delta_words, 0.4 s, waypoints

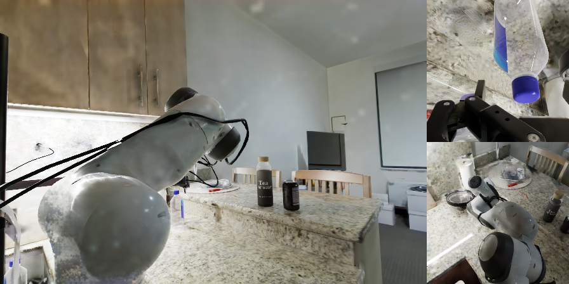R -205 232 1106, 1 82 57, -100 0 1, 88. Camera 567, 0 -3 100, 100 4 0

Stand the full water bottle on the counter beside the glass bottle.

R left 1 away 1 ccw 1
